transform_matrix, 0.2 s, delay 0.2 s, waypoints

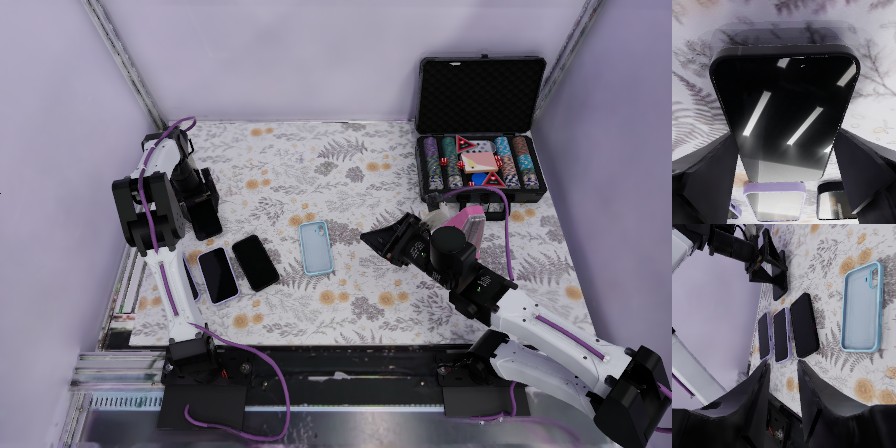R 222 -54 229, 72 65 -24, 19 -52 -83, 22. L 411 390 20, 1 0 -100, 43 -90 1, 72. Camera -171 6 965, 50 1 -87, 1 -100 -1
right matrix: 0.667 0.192 0.720 0.222 -0.556 -0.516 0.652 -0.054 0.497 -0.835 -0.238 0.229; gripper: 0.022
left matrix: 0.902 0.431 0.010 0.411 0.431 -0.903 -0.002 0.390 0.009 0.006 -1.000 0.020; gripper: 0.072

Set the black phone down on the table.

right matrix: 0.666 0.200 0.719 0.223 -0.555 -0.511 0.657 -0.054 0.499 -0.836 -0.229 0.230
left matrix: 0.903 0.429 -0.017 0.405 0.429 -0.904 -0.003 0.390 -0.017 -0.004 -1.000 0.017; gripper: 0.030
